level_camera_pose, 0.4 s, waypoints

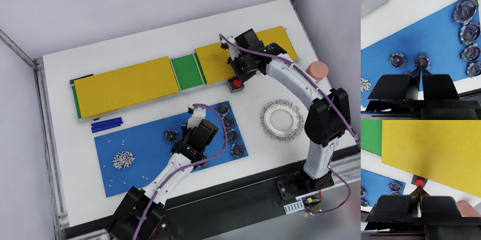R 220 970 464, -23 93 29, 79 0 61, 0. L 44 1009 237, 3 81 59, 100 1 -7, 2. Camera 1052, 0 96 29, 100 0 0
R555743366477593529579500561000 L511752309503581559600501493002

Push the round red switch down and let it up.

L511751309503581559600501494000
